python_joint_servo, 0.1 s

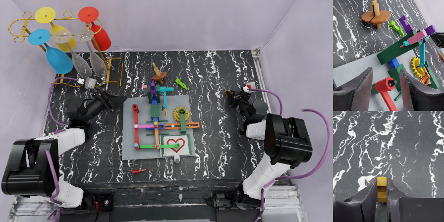R joints -13 121 41 71 -29 -4, 481 -336 57, 95 27 -14, 28 -96 0, 13. L joints -1 104 40 55 41 -35, 425 175 129, 74 -66 -13, -44 -61 66, 40. Camera 73 -3 839, 37 -2 -93, -2 -100 1
right.servo_j([-0.235, 2.107, 0.717, 1.234, -0.501, -0.062])
right.gripper.move(0.013)
left.servo_j([-0.013, 1.817, 0.694, 0.952, 0.719, -0.615])
left.gripper.move(0.040)

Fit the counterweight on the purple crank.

right.servo_j([-0.229, 2.012, 0.729, 1.122, -0.535, -0.070])
right.gripper.move(0.000)
